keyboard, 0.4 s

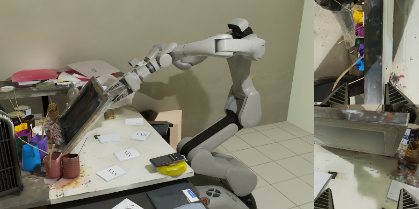R -237 601 1941, -69 54 -48, -58 -1 81, 103. L -240 522 1535, -80 51 -30, 48 86 19, 54. Base. Camera 812, 0 34 94, 100 0 0

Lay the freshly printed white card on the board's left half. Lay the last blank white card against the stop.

R> d11 f14 s4 e3 L> d29 r17 w24 i4 q1 j1 z15
